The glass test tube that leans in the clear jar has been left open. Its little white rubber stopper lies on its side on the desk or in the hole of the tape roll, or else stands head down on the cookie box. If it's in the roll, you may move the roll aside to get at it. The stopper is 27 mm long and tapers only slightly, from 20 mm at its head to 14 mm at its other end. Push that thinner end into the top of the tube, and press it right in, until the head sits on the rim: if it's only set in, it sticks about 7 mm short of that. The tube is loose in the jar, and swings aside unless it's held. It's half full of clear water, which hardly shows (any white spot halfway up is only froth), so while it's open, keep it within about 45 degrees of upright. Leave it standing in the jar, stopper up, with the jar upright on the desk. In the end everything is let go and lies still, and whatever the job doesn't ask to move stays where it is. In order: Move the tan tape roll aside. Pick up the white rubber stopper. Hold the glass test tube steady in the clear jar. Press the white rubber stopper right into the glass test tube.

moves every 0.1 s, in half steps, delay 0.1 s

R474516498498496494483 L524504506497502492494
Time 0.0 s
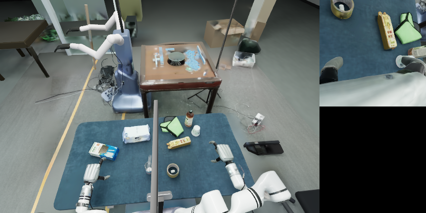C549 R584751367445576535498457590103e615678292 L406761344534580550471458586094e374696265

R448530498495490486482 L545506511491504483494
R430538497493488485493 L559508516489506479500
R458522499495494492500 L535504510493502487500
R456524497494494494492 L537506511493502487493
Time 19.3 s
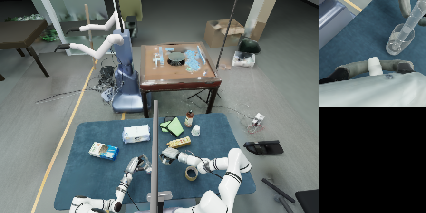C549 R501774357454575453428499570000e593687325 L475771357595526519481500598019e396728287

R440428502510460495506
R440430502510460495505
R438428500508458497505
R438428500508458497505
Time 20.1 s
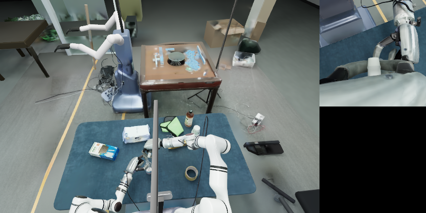C549 R479751357478578441406498533001e565665335 L475771357595526519481500598019e396728287

R486502499500494498505
R488504499500494500505
R488504499500494500500
R490504497
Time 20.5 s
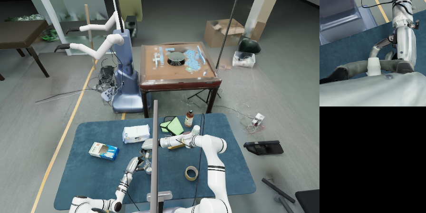C549 R477751357480578440404498529001e562666336 L475771357595526519481500598019e396728287

R496502500
hold
hold
hold
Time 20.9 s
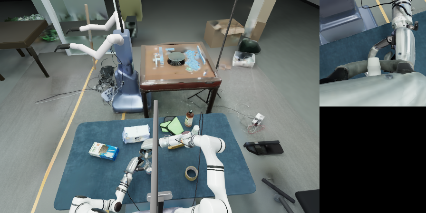C549 R476751357481578440404498528001e561666336 L475771357595526519481500598019e396728287

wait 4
R514502501
R530502502
R554510506502504500500
R566516504502510500500
R570520503498514500500
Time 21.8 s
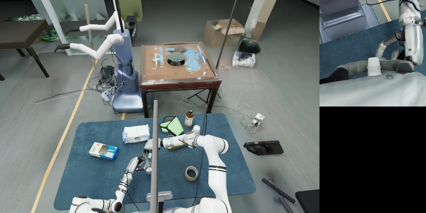C549 R483753357481579441404498529002e565666335 L475771357595526519481500598019e396728287

R570520505498516500500
R546514503498510500500
R540524503498512500500
R546538501500514502500
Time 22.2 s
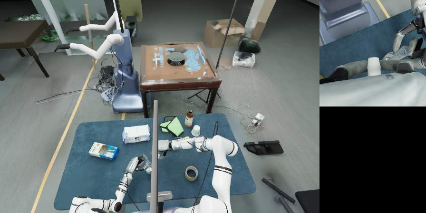C549 R494757358476578443407498537002e574667333 L475771357595526519481500598019e396728287

R540532501498514500500
R528538500498514500500
R528550502500516502500
R526546500496514500500
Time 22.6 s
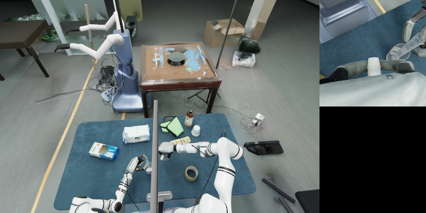C549 R502764358471579446410498544002e581673332 L475771357595526519481500598019e396728287

R518546499496514500500
R516556501500516502500
R518550497496514500500
R514548499496514500500
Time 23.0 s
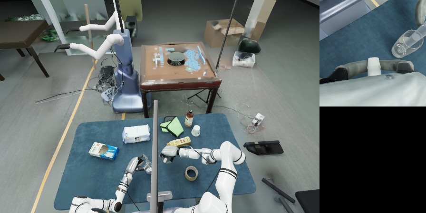C549 R506776357466578448416499554002e587683330 L475771357595526519481500598019e396728287

R512558505500516500500
R512552497498516500500
R512550499498516502500
R512558501498516502500
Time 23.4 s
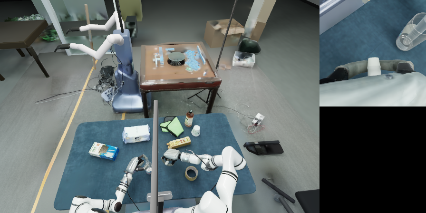C549 R508785358462579452420498560002e590692328 L475771357595526519481500598019e396728287

R512548499498512500500
R508542501498510502500
R508548505500512502500
R508540499500508500500
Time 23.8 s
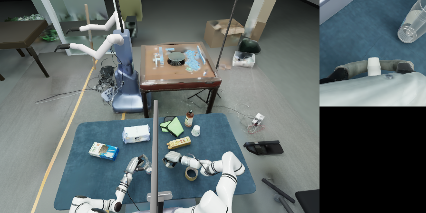C549 R510795358458578455425498567002e591701325 L475771357595526519481500598019e396728287

R504532498
R502532502500504500500
R504532498
R502526500
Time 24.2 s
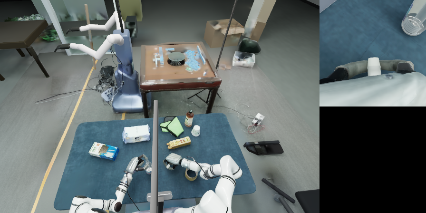C549 R511803358456578456428498569002e590708323 L475771357595526519481500598019e396728287

R502522502
R500520498
R500516500
R500514500
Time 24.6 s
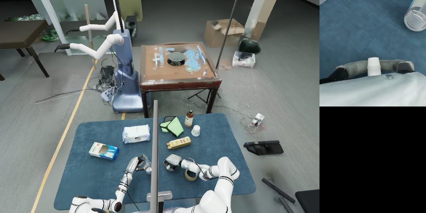C549 R511807358456578456428499570002e588712323 L475771357595526519481500598019e396728287

R500508500
R500508500
R500512500
R500510500
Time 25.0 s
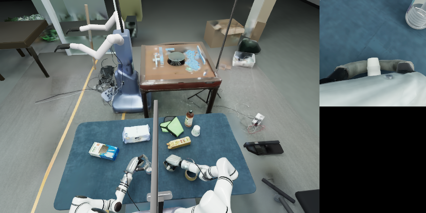C549 R511809358456578456428498570002e587713322 L475771357595526519481500598019e396728287

R500504500500500500512
R500500500500500500512
R500500500500500500507
hold
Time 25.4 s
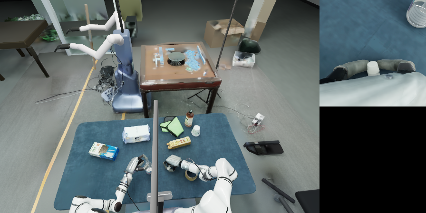C549 R511810358456578456428498570010e586714322 L475771357595526519481500598019e396728287

hold
hold
R500500498500500500511
R500500500500500500511
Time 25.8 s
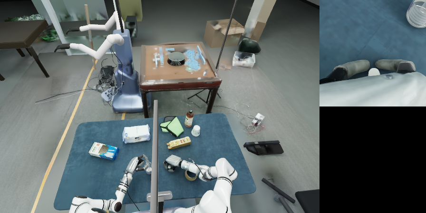C549 R511810358456578456428498569012e586714322 L475771357595526519481500598019e396728287

R500500500500500500507
hold
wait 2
R502500500500500500513
R502500500500500500513
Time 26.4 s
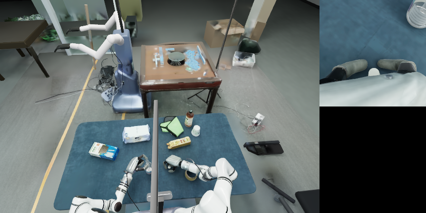C549 R511810358456578456428498569020e586714322 L475771357595526519481500598019e396728287

R500500500500500500508
hold
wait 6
R500482500
R500466500
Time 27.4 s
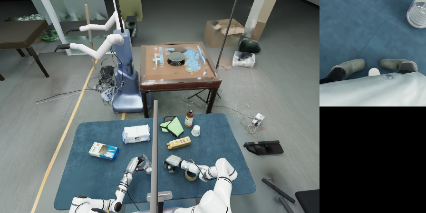C549 R511809358456578456428498569027e587713322 L475771357595526519481500598019e396728287

R502456502506500498500
R502458500513498493500
R498472500521494489500
R498488500529492488500
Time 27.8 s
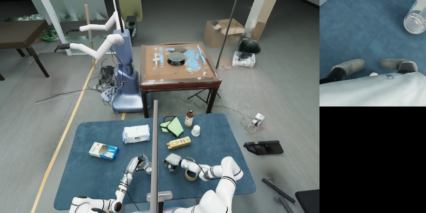C549 R511802358461584462426496567027e592709321 L475771357595526519481500598019e396728287

R498498496531492488500
R496500494529492488500
R494500496529492488500
R494500496531492488500
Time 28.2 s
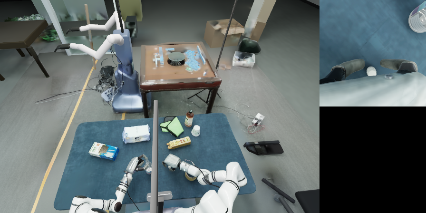C549 R512801358474595482419489558027e596713315 L475771357595526519481500598019e396728287

R496500496531492488500
R496498496531492488500
R496498498531492488500
R494500496531492488500
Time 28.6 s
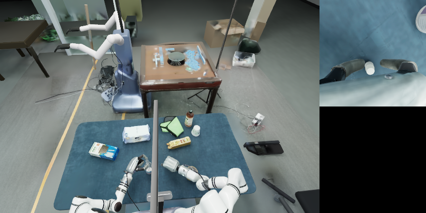C549 R511801358485599504414485549027e597718309 L475771357595526519481500598019e396728287

R496502496533490486500
R496502496531490486500
R500502498533490486500
R498502496533490486500
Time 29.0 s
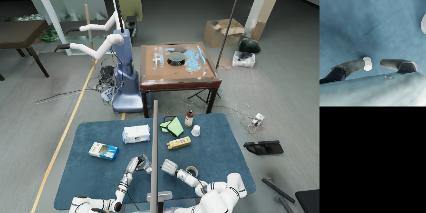C549 R511801359495595531408483536027e596724304 L475771357595526519481500598019e396728287

R498504496533490484500
R498504496533490484500
R500504496533490486500
R498504496533490486500
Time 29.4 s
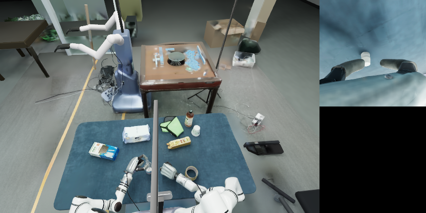C549 R511801358502586551405486527027e594728301 L475771357595526519481500598019e396728287

R498502498535490484500
R498502498535488484500
R500502498533488484500
R500502498533490484500
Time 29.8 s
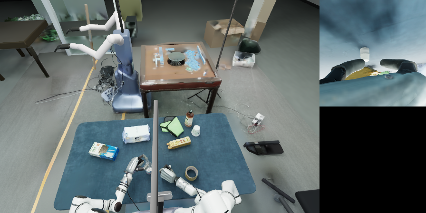C549 R511802358506570571402492516027e590733299 L475771357595526519481500598019e396728287

R498502496533490486500
R498504496535488486500
R498502498521494491500
R498500498506498496500
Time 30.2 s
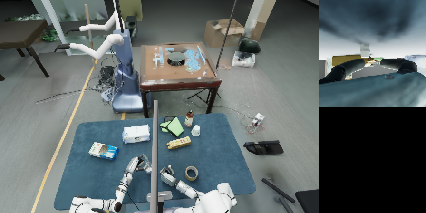C549 R511802358506551586400499508027e585737297 L475771357595526519481500598019e396728287

hold
hold
hold
R515508517
R530514534
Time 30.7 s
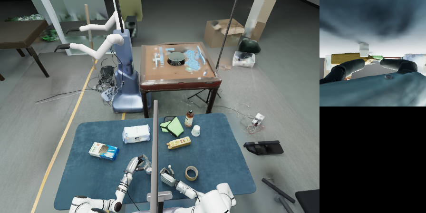C549 R511802358506550586400500507027e584737297 L475771357595526519481500598019e396728287

R526520534
R513522521
R502526506
R498526502
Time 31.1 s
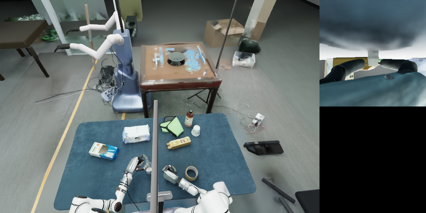C549 R516807364507551586400500508027e580739299 L475771357595526519481500598019e396728287

R494520498
R496512498
R498504500500500500478
R498504500498500500478
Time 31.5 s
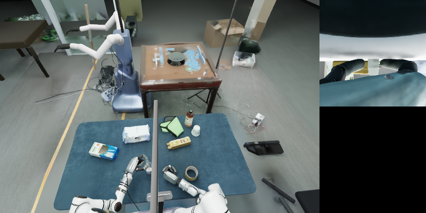C549 R515810364506550586400500508019e575741297 L475771357595526519481500598019e396728287

R498504500498500500492
R500502500500500500494
R502502500500500500494
R500502500500500500494
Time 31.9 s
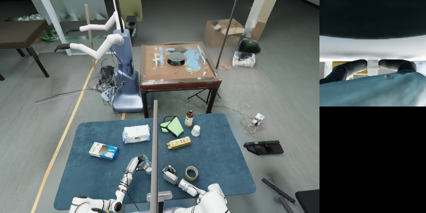C549 R515810364506550586400499508018e575741298 L475771357595526519481500598019e396728287

R500486500
R500468500
R502456502
R502458502
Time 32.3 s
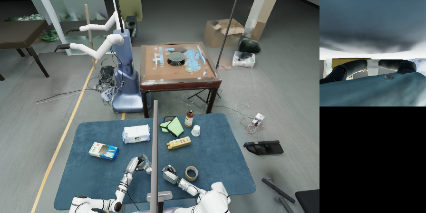C549 R515806364506550586400500507018e580739299 L475771357595526519481500598019e396728287

R502474500
R502490500
hold
hold
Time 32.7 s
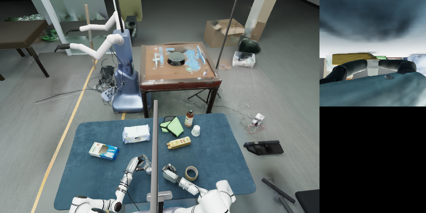C549 R515802363506550586400500507018e585735300 L475771357595526519481500598019e396728287

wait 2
R494488500487500511490
R488480499476500522490
R484474499474500524490
R482472499472500524490
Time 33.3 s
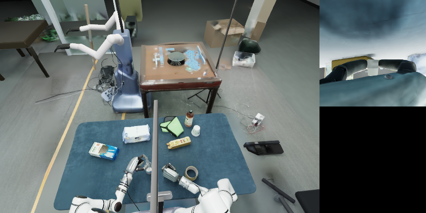C549 R514800363501560580401490508018e587733302 L475771357595526519481500598019e396728287

R480474499472498526490
R482474499472498526490
R482472499472500524490
R482472497472500524490
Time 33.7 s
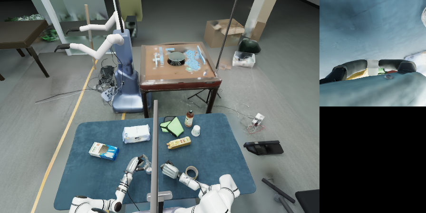C549 R510795363488575565404474512018e590729306 L475771357595526519481500598019e396728287

R482474497472498526490
R482474499474498526490
R482474499474500526490
R482474497474500526490
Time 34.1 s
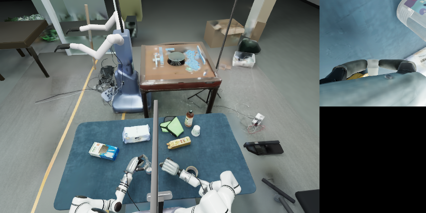C549 R507790362473583548411459519018e591725309 L475771357595526519481500598019e396728287

R482472499474500524490
R482472499472500524490
R482474499472500526490
R482474499474500526490
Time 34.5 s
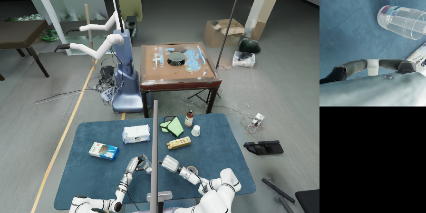C549 R503785361457585530420448529018e591723311 L475771357595526519481500598019e396728287

R484474499474498526490
R484474499474498526490
R484474501474500524490
R482474499472500524490
